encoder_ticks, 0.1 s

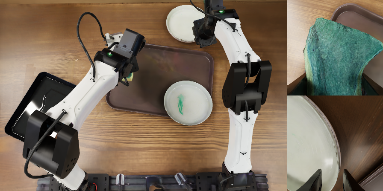R joints 4 141 121 -51 -4 78, 555 -192 52, 32 10 -94, -90 -28 -34, 24. L joints -28 103 80 -44 -18 -39, 397 104 144, 47 10 -88, 27 -96 3, 52. Camera 29 29 904, 31 0 -95, -1 -100 0
2095,3651,3426,1468,2000,2932,24,1734,3220,2957,1546,1841,1606,52

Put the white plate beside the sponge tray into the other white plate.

2094,3553,3372,1483,1997,2916,24,1722,3218,2955,1543,1845,1609,11
